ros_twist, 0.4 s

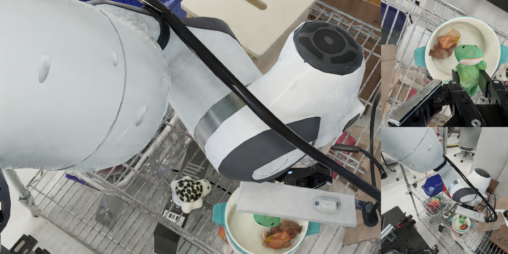R 613 -105 105, -4 2 -100, -50 87 4, 32. Camera 275 -207 910, 39 28 -88, 59 -81 0

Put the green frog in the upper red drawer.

twist: {linear: {x: 0.048, y: 0.102, z: 0.206}, angular: {x: -0.10, y: -0.29, z: -0.46}}
gripper: {position: 0.000}
